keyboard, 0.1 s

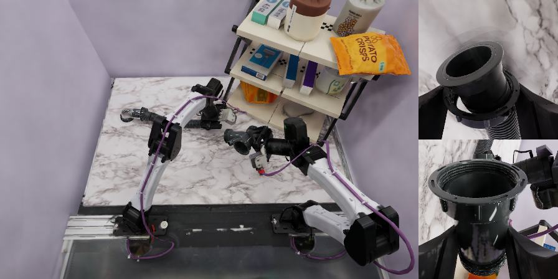R 150 746 435, -83 44 34, -30 -87 40, 48. L 4 910 618, 32 94 8, -24 16 -96, 67. Camera 940, 0 87 50, 100 0 0

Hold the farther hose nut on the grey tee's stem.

R> x44 L> d2 s2 x41
